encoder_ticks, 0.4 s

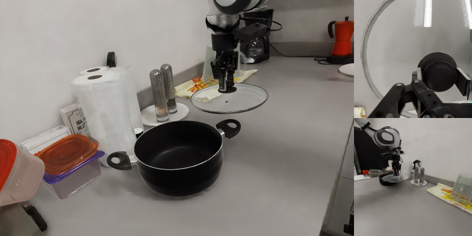R joints -2 20 -3 -114 -1 133 -2, 598 -47 184, -3 -1 -100, 0 100 -1, 46. Camera 249 595 442, 60 -67 -44, -78 -62 -12
2025,2270,2019,748,2037,3557,2021,46

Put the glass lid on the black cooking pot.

2074,2255,2042,749,2031,3558,2099,6
